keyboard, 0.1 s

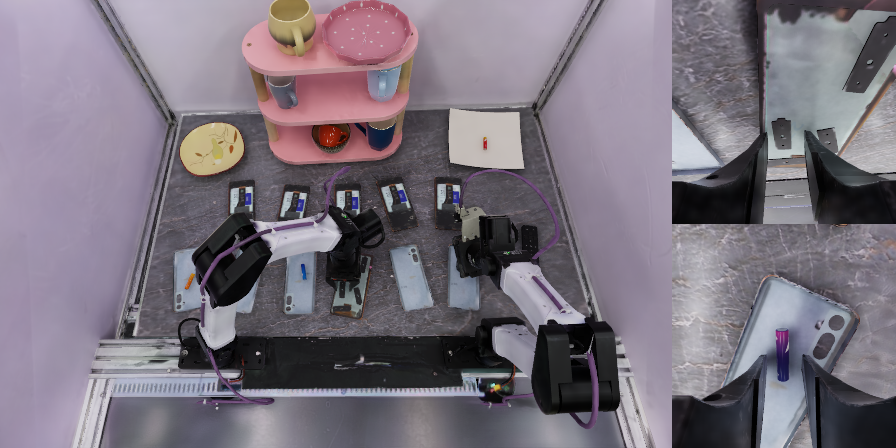R 280 968 379, -14 85 51, 96 0 27, 27. L -24 969 330, 0 100 1, 100 0 -8, 28. Camera 989, -4 89 46, 100 4 0

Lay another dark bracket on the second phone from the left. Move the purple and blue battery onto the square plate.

-
